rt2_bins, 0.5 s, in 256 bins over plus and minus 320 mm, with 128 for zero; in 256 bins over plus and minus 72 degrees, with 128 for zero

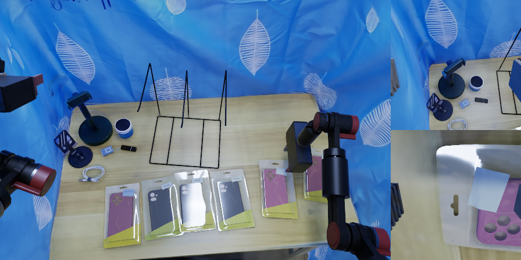R 515 -322 62, 10 0 -100, -100 1 -10, 70. L 465 373 516, 79 0 -61, 0 -100 0, 70. Camera 62 -16 1005, 51 2 -86, 4 -100 0

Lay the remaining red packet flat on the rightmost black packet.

0 129 125 129 128 134 128 0 128 128 128 128 128 128 0
